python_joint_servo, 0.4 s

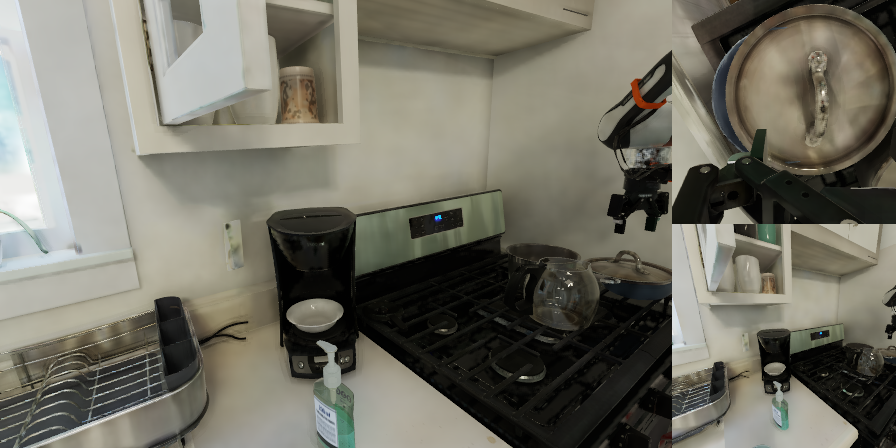R joints -20 7 -29 -118 4 123 -27, 376 -417 213, -2 2 -100, 40 92 1, 88. Camera 60 682 465, 84 -49 -23, -51 -86 -4
arm.servo_j([-0.342, 0.119, -0.509, -2.064, 0.076, 2.155, -0.472])
arm.gripper.move(0.088)

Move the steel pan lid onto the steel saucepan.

arm.servo_j([-0.336, 0.102, -0.509, -2.101, 0.069, 2.206, -0.436])
